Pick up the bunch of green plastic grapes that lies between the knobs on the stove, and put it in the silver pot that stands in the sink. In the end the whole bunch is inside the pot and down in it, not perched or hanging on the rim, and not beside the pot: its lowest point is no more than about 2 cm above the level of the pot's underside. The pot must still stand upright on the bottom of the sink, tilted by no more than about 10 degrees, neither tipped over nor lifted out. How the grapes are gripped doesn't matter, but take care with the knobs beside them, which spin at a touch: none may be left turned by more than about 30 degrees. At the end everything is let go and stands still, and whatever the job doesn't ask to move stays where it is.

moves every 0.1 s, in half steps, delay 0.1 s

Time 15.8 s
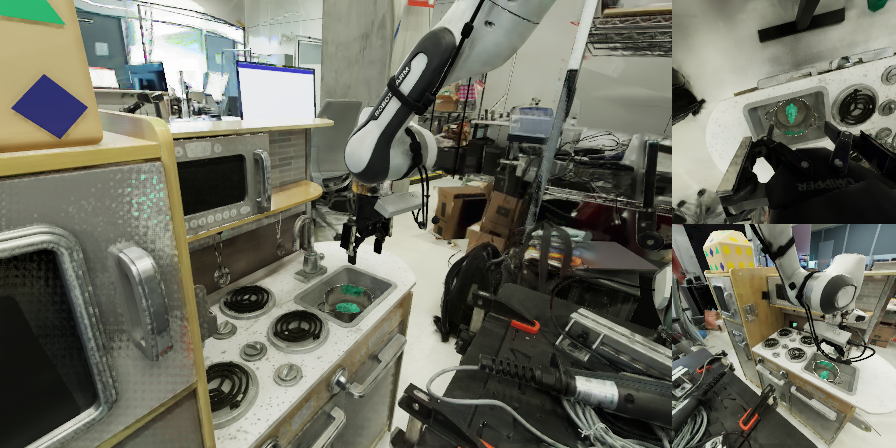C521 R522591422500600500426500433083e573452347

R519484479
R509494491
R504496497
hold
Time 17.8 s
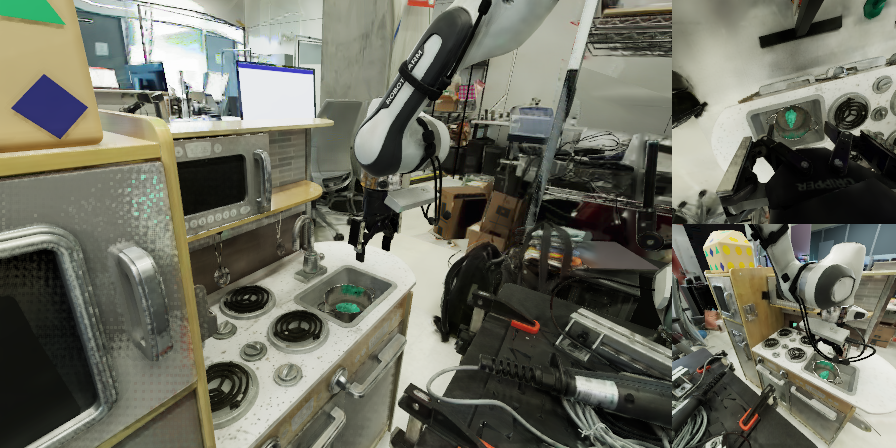C521 R525589419500600500426500433083e575447345

hold
hold
hold
hold
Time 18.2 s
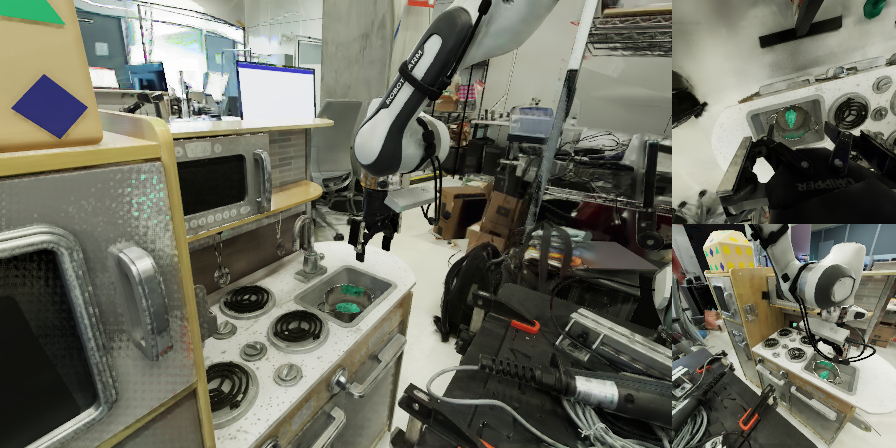C521 R525589419500600500426500433083e575447345

done
